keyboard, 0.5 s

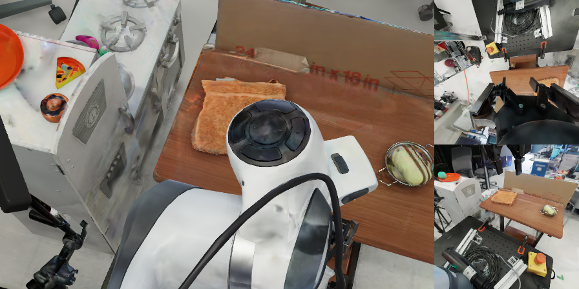R 124 733 223, 23 97 3, -86 19 47, 68. Camera 1044, 0 90 44, 100 0 0

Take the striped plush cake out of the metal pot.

> d95 f59 w82 k2 q18 j4
